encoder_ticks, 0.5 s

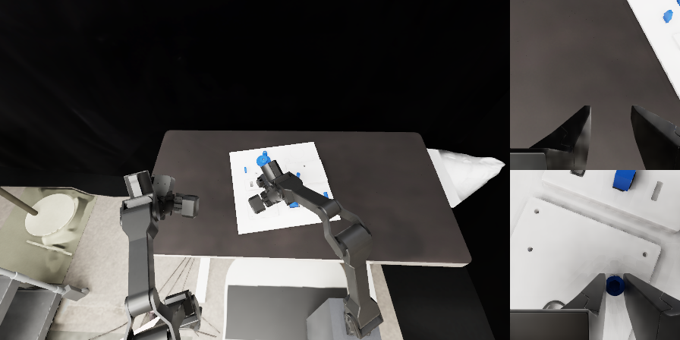R joints 32 119 82 -27 0 0, 411 9 37, 37 24 -90, 53 -85 -1, 9. L joints 19 67 59 -44 18 21, 309 301 209, 66 -10 -75, -14 -99 0, 27. Camera -95 24 945, 57 4 -82, 3 -100 -3
2414,3406,2985,1741,2043,2053,9,2267,2805,2720,1545,2250,2285,27

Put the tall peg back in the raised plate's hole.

2410,3393,3014,1696,2044,2058,2,2267,2805,2720,1545,2250,2285,27
